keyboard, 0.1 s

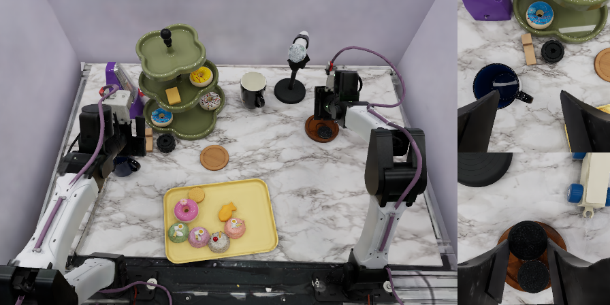R 303 891 684, -4 68 73, 100 0 5, 44. L -258 764 497, 7 57 82, 100 0 -9, 74. Camera 955, 0 86 51, 100 0 0

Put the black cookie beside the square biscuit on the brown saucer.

R> f2 x44
